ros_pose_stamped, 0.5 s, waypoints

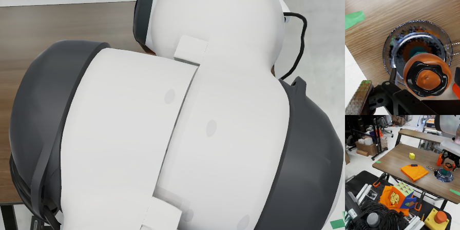R 609 -177 75, -1 1 -100, 35 94 0, 80. Camera 88 -87 930, 47 0 -88, 1 -100 0
pose: {position: {x: 0.6089, y: -0.1766, z: 0.0747}, orientation: {x: -0.176, y: -0.984, z: -0.003, w: 0.004}}
gripper: {position: 0.0803}

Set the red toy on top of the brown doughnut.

pose: {position: {x: 0.6114, y: -0.1782, z: 0.0954}, orientation: {x: -0.174, y: -0.985, z: -0.002, w: 0.002}}
gripper: {position: 0.0802}
